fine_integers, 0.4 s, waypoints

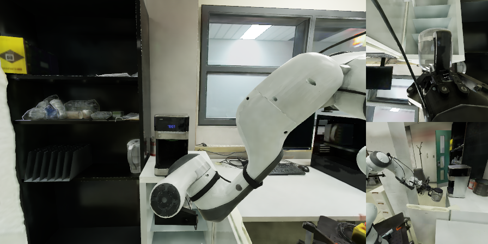R 622 275 72, 65 -61 -46, 67 74 -3, 31. Camera 150 648 443, 75 -65 -14, -66 -76 1
62188,27541,7154,7275,19494,-4895,3088

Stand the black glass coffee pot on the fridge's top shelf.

63901,26258,-8738,8100,18329,-5385,4
